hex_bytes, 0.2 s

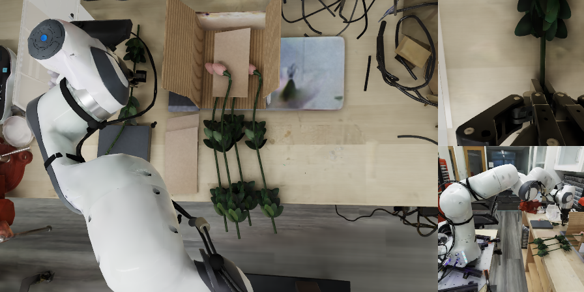R -348 844 267, 1 100 9, 100 -1 -6, 7. Camera 865, -15 98 12, 99 15 0

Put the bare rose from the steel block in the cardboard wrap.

8298037B0800800800EC7
